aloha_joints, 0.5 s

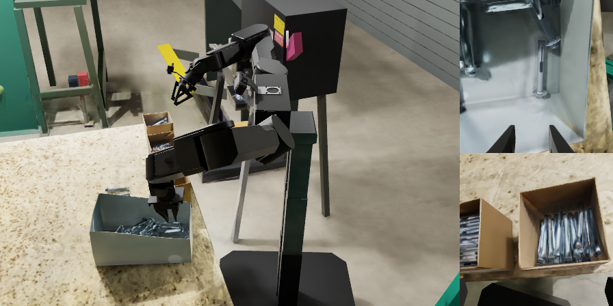R joints -103 86 106 -131 -110 -29 36, 475 -296 190, 59 37 -72, 24 -93 -29, 99. L joints -39 -125 17 107 72 -53 -42, 413 356 140, -12 0 -99, -99 0 12, 23. Torso joints 60. Base. Camera 198 1556 1203, 3 -83 -56, -100 -3 0
[-0.685, -2.185, 0.289, 1.867, 1.263, -0.931, -0.725, 0.23, -1.805, 1.496, 1.850, -2.287, -1.916, -0.498, 0.625, 0.99, 0.060, 0.000, 0.000, 0.000]

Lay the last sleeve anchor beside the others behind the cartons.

[-0.917, -2.235, 0.294, 1.758, 1.267, -0.946, -0.651, 0.24, -1.805, 1.496, 1.850, -2.287, -1.916, -0.498, 0.625, 0.99, 0.060, 0.000, 0.000, -0.001]
